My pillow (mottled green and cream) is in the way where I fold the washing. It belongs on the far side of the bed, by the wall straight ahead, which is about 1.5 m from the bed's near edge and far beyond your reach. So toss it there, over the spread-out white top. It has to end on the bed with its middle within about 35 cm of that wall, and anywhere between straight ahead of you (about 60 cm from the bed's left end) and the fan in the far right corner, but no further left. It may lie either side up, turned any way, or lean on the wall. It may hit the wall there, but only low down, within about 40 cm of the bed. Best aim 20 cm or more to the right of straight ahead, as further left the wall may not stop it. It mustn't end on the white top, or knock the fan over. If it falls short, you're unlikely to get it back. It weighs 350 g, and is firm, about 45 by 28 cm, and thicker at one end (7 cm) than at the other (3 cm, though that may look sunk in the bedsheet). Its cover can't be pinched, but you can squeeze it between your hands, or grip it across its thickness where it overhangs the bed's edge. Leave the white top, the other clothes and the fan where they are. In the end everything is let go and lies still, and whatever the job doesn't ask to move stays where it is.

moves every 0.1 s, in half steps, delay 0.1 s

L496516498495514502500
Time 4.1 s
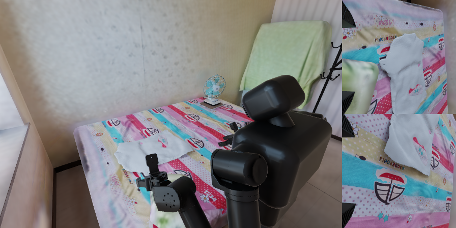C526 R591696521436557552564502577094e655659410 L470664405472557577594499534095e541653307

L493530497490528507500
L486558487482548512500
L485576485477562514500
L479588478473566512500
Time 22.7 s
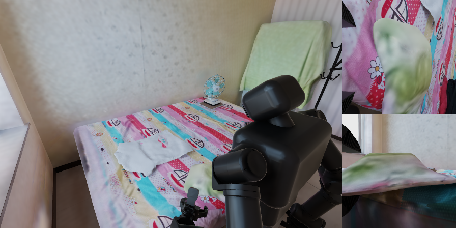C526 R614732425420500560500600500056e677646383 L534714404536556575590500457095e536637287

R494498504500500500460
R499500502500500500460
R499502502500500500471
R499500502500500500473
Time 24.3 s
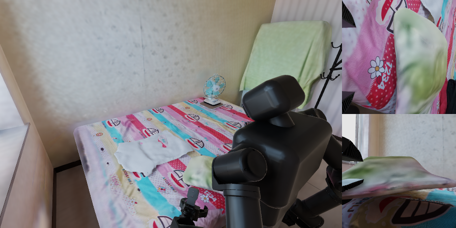C526 R611716430423491563492600506028e683640379 L534714404536556575590500457095e536637287

R500390565508508508490
R498390565508508508490
R498390565508510506490
R499390563508510506490
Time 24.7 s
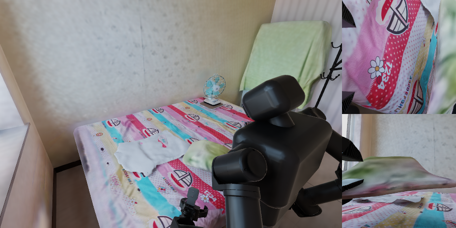C526 R610696443427486567490599509028e692631378 L534714404536556575590500457095e536637287

R498390565506510507490
R500390565506508507490
R498388565508508506490
R498390565508510506490
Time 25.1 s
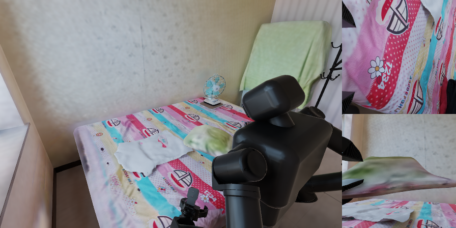C526 R609673458433482572488598513028e698623378 L534714404536556575590500457095e536637287

R498390565508510508490
R500388565508508506490
R500402555508508506490e502490490
R499418543507506505490e495498487
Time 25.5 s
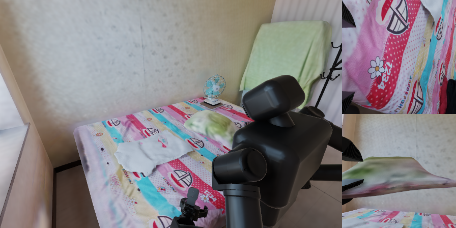C526 R609655470437478575486598517028e700620378 L534714404536556575590500457095e536637287

R501454522503504503490
R503476508
R502494501
R502492501
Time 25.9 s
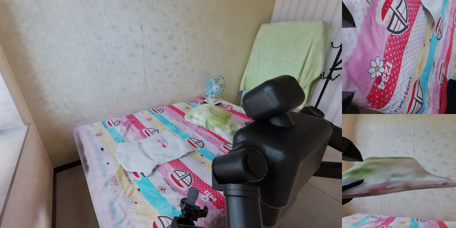C526 R608648474439477576485597518028e700619377 L534714404536556575590500457095e536637287

R502492501
R502492501
R502494501
R502496501
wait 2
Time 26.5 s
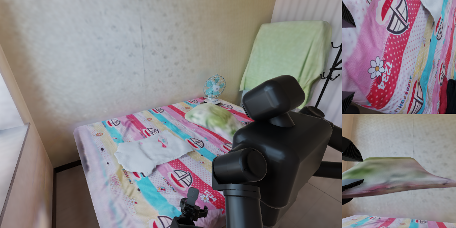C526 R609647474439476576484597519028e700620377 L534714404536556575590500457095e536637287

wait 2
R488454523505506502490
R475410548509512504490
R462358571510514507490
R455336583509514508490
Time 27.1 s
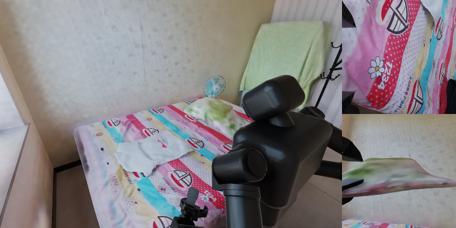C526 R605636481444474579485596522028e696625379 L534714404536556575590500457095e536637287

R450306594515514511490
R444294602517512512490
R439286613519512512490
R435284622521512511490e323594728
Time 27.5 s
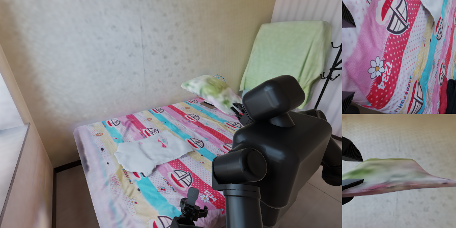C526 R595601502454467582484594529028e681645398 L534714404536556575590500457095e536637287

R424294644523508512490e319530744
R416306662525502513490
R390318716529500513490
R369324764531502514490
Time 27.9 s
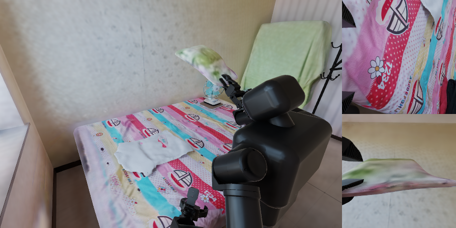C526 R578562533461450577477587544028e647649443 L534714404536556575590500457095e536637287

R347374809471502485540e319266683
R327406845416502459540e314138654
R389416722391500446540e370144602
R446426609369500434540e409126548
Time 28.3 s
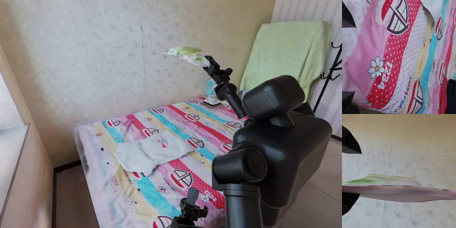C526 R555545580457467584485594530059e622618472 L534714404536556575590500457095e536637287

R509446495407502453530e464284522
R545496428447502472519e509450508
R549564414479500489508
R544604419493500497500
